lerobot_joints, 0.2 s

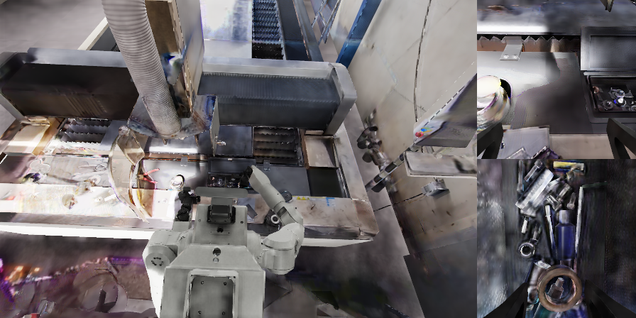R joints -32 -26 49 73 24 -26 69, 593 -84 40, 0 31 -95, 100 0 0, 49. L joints -32 3 3 -127 5 27 1, 442 243 216, 93 -2 -36, -1 -100 2, 89. Camera -158 -48 1492, 56 -1 -83, 3 -100 3
{"right_j1.pos": -31.6, "right_j2.pos": -26.2, "right_j3.pos": 49.1, "right_j4.pos": 72.8, "right_j5.pos": 24.3, "right_j6.pos": -26.4, "right_j7.pos": 68.7, "right_grip.pos": 55, "left_j1.pos": -31.6, "left_j2.pos": 3.3, "left_j3.pos": 2.8, "left_j4.pos": -126.9, "left_j5.pos": 5.0, "left_j6.pos": 26.7, "left_j7.pos": 0.8, "left_grip.pos": 99}

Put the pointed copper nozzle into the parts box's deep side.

{"right_j1.pos": -32.3, "right_j2.pos": -27.5, "right_j3.pos": 48.9, "right_j4.pos": 76.4, "right_j5.pos": 24.3, "right_j6.pos": -28.8, "right_j7.pos": 71.4, "right_grip.pos": 55, "left_j1.pos": -31.6, "left_j2.pos": 3.3, "left_j3.pos": 2.8, "left_j4.pos": -126.9, "left_j5.pos": 5.0, "left_j6.pos": 26.7, "left_j7.pos": 0.8, "left_grip.pos": 99}
